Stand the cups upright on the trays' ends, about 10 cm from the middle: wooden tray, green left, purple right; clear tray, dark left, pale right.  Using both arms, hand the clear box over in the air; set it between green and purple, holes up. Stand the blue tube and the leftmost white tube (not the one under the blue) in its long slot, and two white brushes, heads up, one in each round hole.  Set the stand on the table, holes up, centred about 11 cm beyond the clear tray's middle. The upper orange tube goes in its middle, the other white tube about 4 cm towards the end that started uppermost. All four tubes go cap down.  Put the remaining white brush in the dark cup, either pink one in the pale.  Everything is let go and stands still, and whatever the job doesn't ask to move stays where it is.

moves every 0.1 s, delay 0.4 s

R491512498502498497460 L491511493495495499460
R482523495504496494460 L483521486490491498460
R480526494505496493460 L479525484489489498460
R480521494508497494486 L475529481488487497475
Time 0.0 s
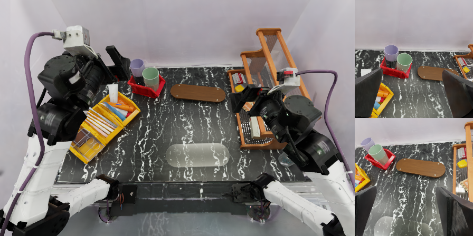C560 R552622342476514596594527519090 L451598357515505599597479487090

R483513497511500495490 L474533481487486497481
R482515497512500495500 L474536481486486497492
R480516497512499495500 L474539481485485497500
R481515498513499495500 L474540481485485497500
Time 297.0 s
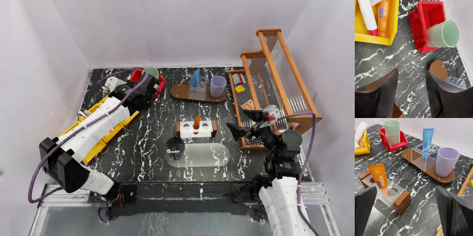C560 R554657342440495580580500560090 L451659369456560566541448575039

L469523509482495493500
L470524508481495493500
L474522507483496494500
L478529502481497495500
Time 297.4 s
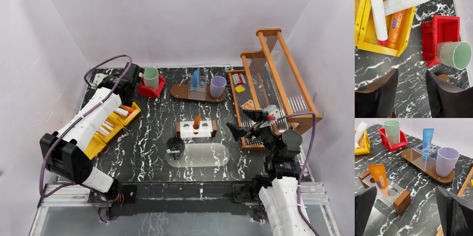C560 R554657342440495580580500560090 L438665375453571552528456586039

L482534499479498496500
L486530498481499496500
L489532497481499497500
L492529493482500498500
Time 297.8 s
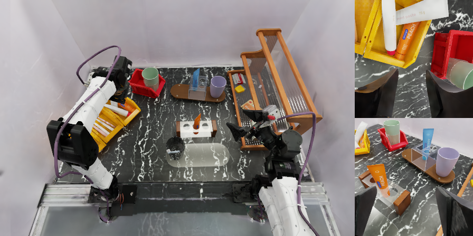C560 R554657342440495580580500560090 L430673379454580538519467592039

L494524494483501498500
L495516493487501499500
L495513493488501499500
L495509492490500499500
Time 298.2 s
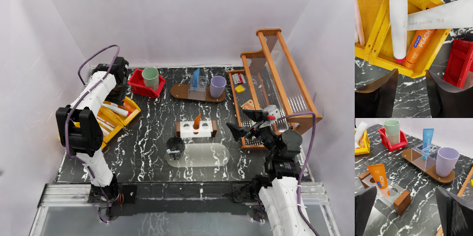C560 R554657342440495580580500560090 L426684380456587522515483597039

L495509494490500499500
L494509493491500500500
L494508493491501500500
L495506492492501500500
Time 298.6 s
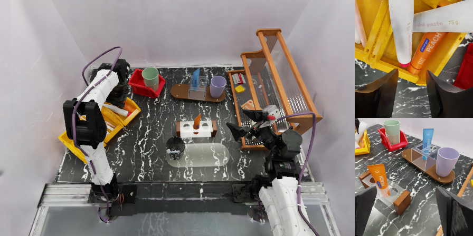C560 R554657342440495580580500560090 L426691380457589513515493599039

L495505493492501499500
L494505494492500499500
L495503494493500500500
L495501493494500500500
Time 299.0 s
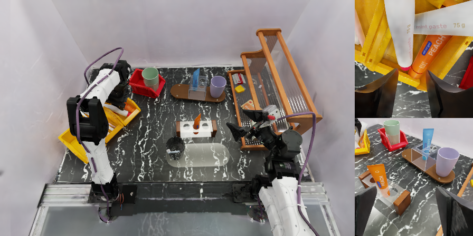C560 R554657342440495580580500560090 L425694381457590508515498599039

L496498492495501500500
L496496492496501500500
L496496493496501500500
L496496493496501500500
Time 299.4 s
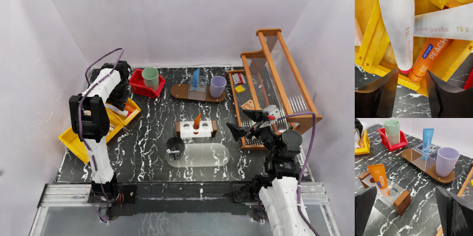C560 R554657342440495580580500560090 L425696381458590505514501599039

L496496493496501500500
L496496493496501500500
L496496493496501500500
L497497494497501500500
L498498495
L499499497
L500500498
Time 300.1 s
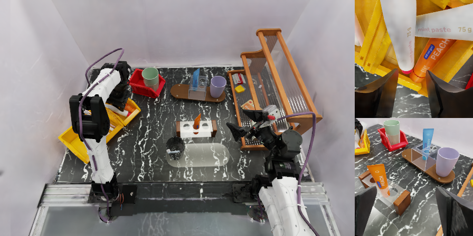C560 R554657342440495580580500560090 L425696380458590504514502599039

hold
hold
L496507498498499502500
L493513497497499504500
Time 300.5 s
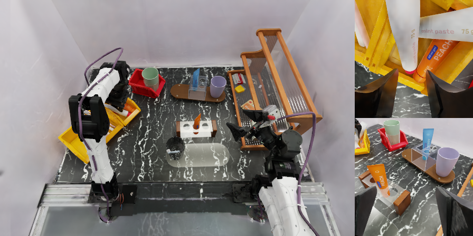C560 R554657342440495580580500560090 L424696379457590503515504599039

L493514497497499505500
L491517497497499505500
L489516497499499505500
L489516498499499505500
L488515500500500504500
L490511503501500504500
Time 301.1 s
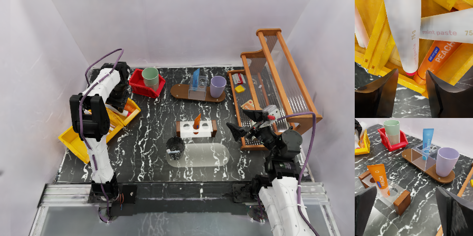C560 R554657342440495580580500560090 L424698379457590501515506599039

L490512502501500504500
L490512501501500504500
L491512501500500504500
L491510501500500504500
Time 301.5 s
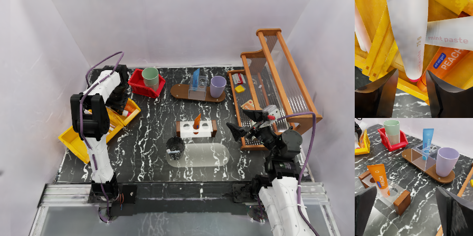C560 R554657342440495580580500560090 L422701378456590499514508599039

L493507502501500504500
L494506501501500504500
L494505500501500504500
L494505499500500504500
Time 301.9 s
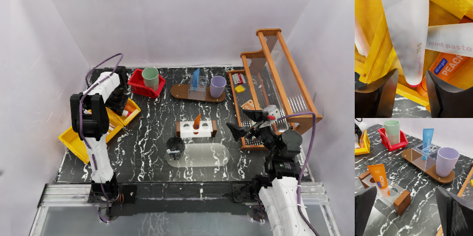C560 R554657342440495580580500560090 L421703378456590499514508599039

L494504500500500503500
L494503500500500503500
L494503500500500503500
L495503500500500503500
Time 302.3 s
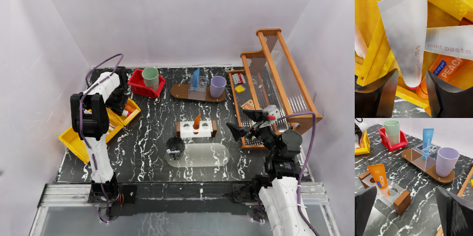C560 R554657342440495580580500560090 L421704378456590499514508599039

L495503500500500503500
L495503500500500503500
L495503500501500503500
L495503500501500503500
L495503500500500503500
L495503500500500503500
L495503500500500503500
L495503500501500503500
L495503500501500503500
L495503500500500503500
L495503500500500503500
L495503500500500503500
L495503500500500503500
L495503500500500503500
L496503500500500503500
L495503500501500503500
L495503500501500503500
L495503500500500503500
L495503500500500503500
L495502500500500503500
L495503500501500503500
L495503500501500503500
L495503500501500503500
L495503500500500503500
L495503500500500503500
L495502500500500503500
L495502500500500503500
L495502500500500503500
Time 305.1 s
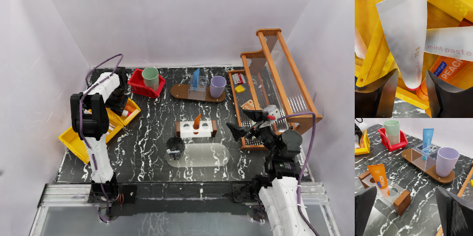C560 R554657342440495580580500560090 L420704378456590499515508599039

L496502500500500503461
L496502500500500503461
L497503500501500502472
L497503500501499502472
L497503500501499502472
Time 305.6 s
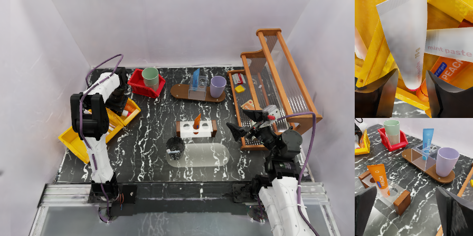C560 R554657342440495580580500560090 L420704378455589499515508599029

L497502500
L497502500
L497495500
L497487500
L497479500
L497471502
L498461501
L500454500502501502490
L516449492505506501490
L531446485507512501490
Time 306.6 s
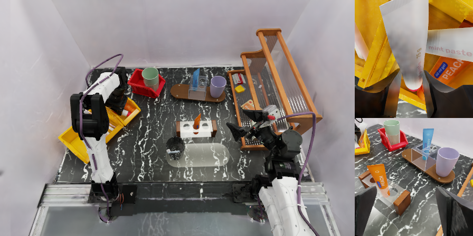C560 R554657342440495580580500560090 L420702378455589499515509599029

L547442478510517500490
L559439476513521499490
L561442476514523499490
L558448477514522499490
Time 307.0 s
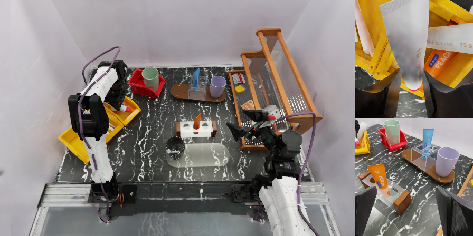C560 R554657342440495580580500560090 L424690378455589505519504598029

L553456479513522499490
L550460481514522499490
L544465484515523499490
L540467489517523498490
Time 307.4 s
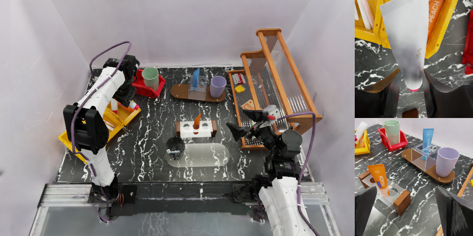C560 R554657342440495580580500560090 L441676372460588524539493592029

L536471494519523497490
L534473498520523497490
L533477501521523496490
L532478504521524496490
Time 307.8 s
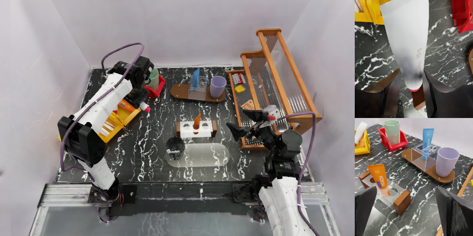C560 R554657342440495580580500560090 L457667364470586542562483577029

L531480506522525495490
L530481507522525494490
L531482507522526492490
L534481507523528491490
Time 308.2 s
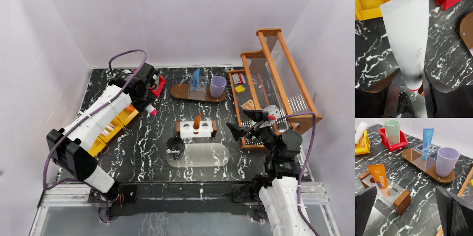C560 R554657342440495580580500560090 L464665361481581556575476561029

L536480508523529490490
L538478508523529490490
L539475508524530489490
L539474507524530489490
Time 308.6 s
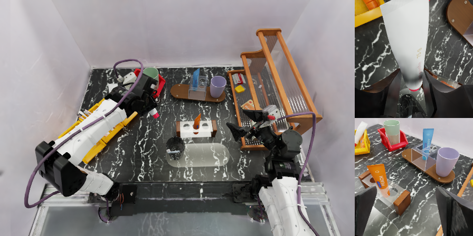C560 R554657342440495580580500560090 L467666359495574567586469540029

L538473505524530489490
L538471505525530489490
L538470504525530488490
L537470504525530488490
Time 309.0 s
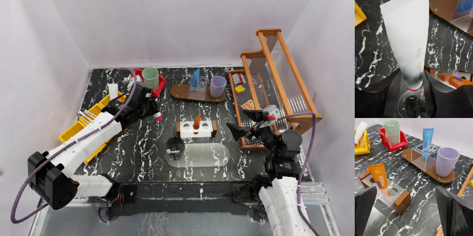C560 R554657342440495580580500560090 L473669358515565574592463514029

L535468503525530488490
L535466502526531488490
L535465500527531488490
L535464499527532487490
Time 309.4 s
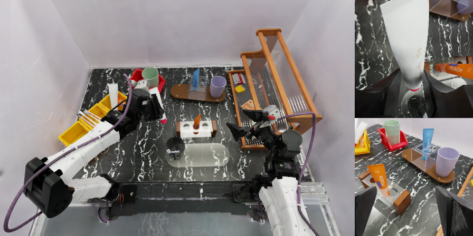C560 R554657342440495580580500560090 L479671357536556575591460487029

L534464498527532487490
L534464497527532487490
L534468496527532488490
L533471493526533489490
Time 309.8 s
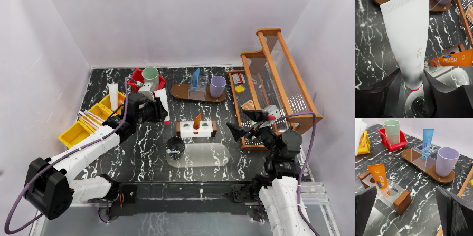C560 R554657342440495580580500560090 L485672356555546570583459462029

L532471492526533490490
L530470491526533490490
L530470489527533489490
L529472487527533489490
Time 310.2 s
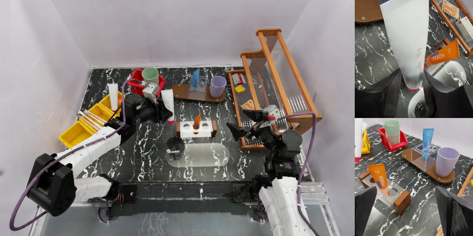C560 R554657342440495580580500560090 L491671356573533559568461438029

L527472487527533489490
L526473486527533490490
L524472486527533490490
L524469487527533490490
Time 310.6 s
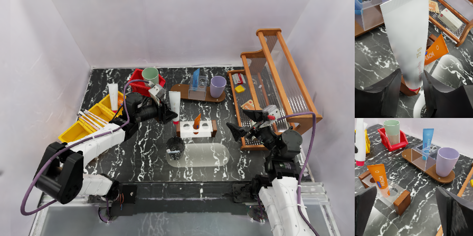C560 R554657342440495580580500560090 L498672355589522540545468417029

L524467488528532489490
L522470487528532489490
L517479488523525490490
L512485488519520492490
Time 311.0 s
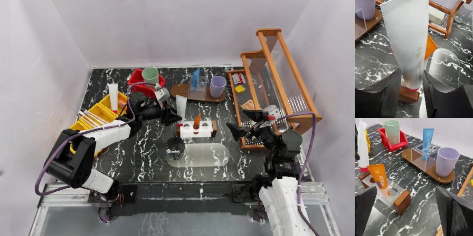C560 R554657342440495580580500560090 L503673352597514519522477405029

L508488489515515493490
L507488491514512493490
L506488493512510494490
L506490493511509494490
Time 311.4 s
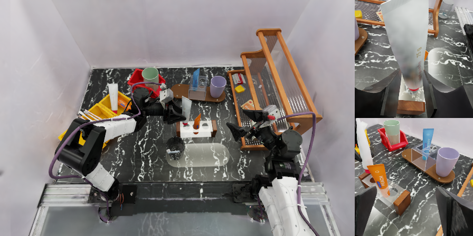C560 R554657342440495580580500560090 L507673351600509503504488401029

L505492493509507495490
L504493493509507495490
L504494492508507496490
L503493492507506496490
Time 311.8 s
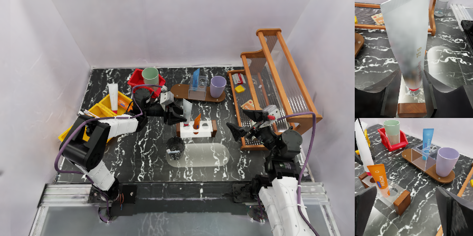C560 R554657342440495580580500560090 L508674351600507499500491400029

L503492491507506496490
L503491491506506496490
L503491491506506496490
L503491491506506497490
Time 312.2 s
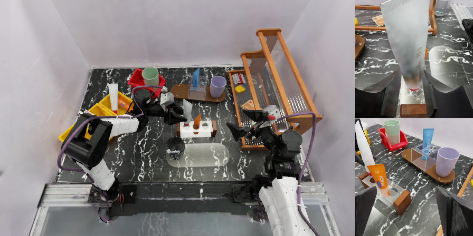C560 R554657342440495580580500560090 L508675352600506499499494400029

L502491491505506497490
L502491491505506497490
L502491491505506497490
L503491491505506497490
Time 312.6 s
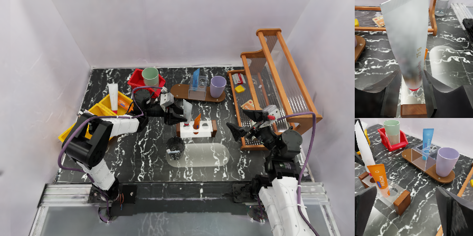C560 R554657342440495580580500560090 L508675352600506499499495400029

L503491491505506497490
L503491491505506497490
L502491491505506497490
L502491491505506497490
L502492492504505497490
L502492493504505497490
L502492494504504497490
L502493494504504498490
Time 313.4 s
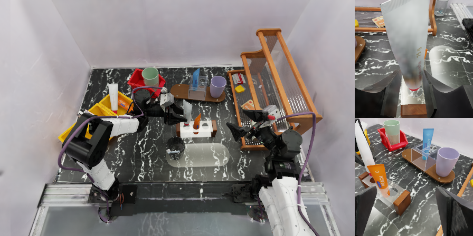C560 R554657342440495580580500560090 L508675351600506498498496400029

L502494494503504498490
L502494494503504498490
L501494494503504498490
L502494494503504498490
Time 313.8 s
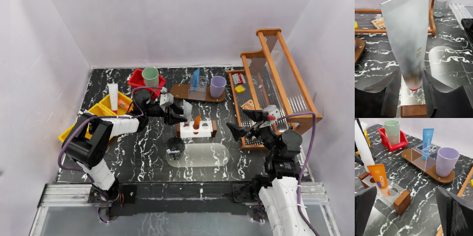C560 R554657342440495580580500560090 L508674351600505497498497400029

L501494494503504498490
L502494494503504498490
L502494494503504498490
L502494494503504498490
L501499495503504498490
L500504495503504498490
L500509496503503498490
L499513497502502499490
L500508497502502498490
L500504498503502498490
L500502498504502498490
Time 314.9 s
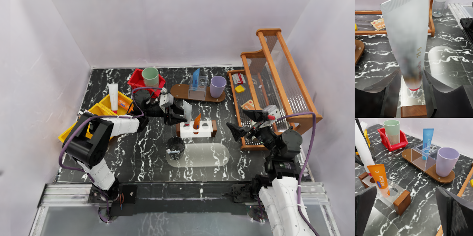C560 R554657342440495580580500560090 L508676351600504496496497400029

L500502498503502498490
L500503497502502498490
L500504497502502499490
L500504497502502499490
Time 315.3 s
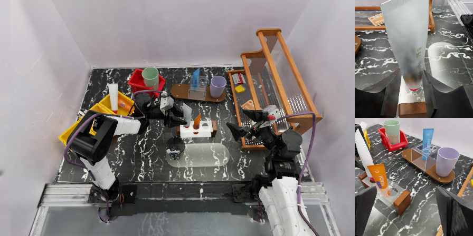C560 R554657342440495580580500560090 L508680350600505496496497400029

L500503498502502499490
L500504498502502498490
L500503498502502498490
L500500497502502498490
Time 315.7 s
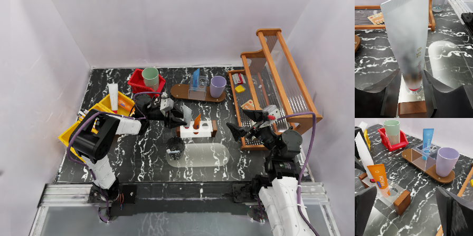C560 R554657342440495580580500560090 L508682350600504495496497400029

L500497497502502499490
L500495497502502499490
L500495497502502499490
L500496497
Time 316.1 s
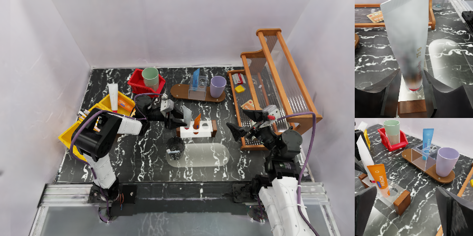C560 R554657342440495580580500560090 L508684350600504495495497400029

L500495497
L500496497
L500495497
L500496497
L500496497
L500496497
L500495497
L500496497
L500496498
L500496498
L500496498
L500496498
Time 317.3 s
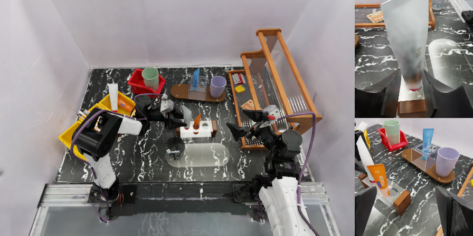C560 R554657342440495580580500560090 L508684350600504495495498400029

L500496498
L500496498
L500496499
L500496499
L500496499
L500496500
L500496500
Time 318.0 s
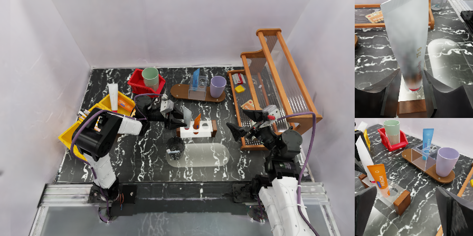C560 R554657342440495580580500560090 L508684350600504494494498400029

L500497501
L499498502
L500500502
L499502502
L499504502
L499507502
L499510502
L499511502
